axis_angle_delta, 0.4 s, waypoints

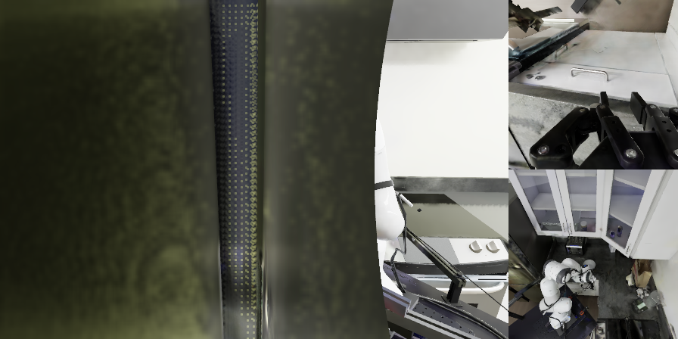R 399 -9 57, -4 -37 -93, 70 65 -29, 34. Camera -346 808 785, 69 -64 -34, -68 -74 0

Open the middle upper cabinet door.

position: 7.2 11.1 7.4; rotation: 0.58 -0.16 0.80 24.5; gripper: 3.4
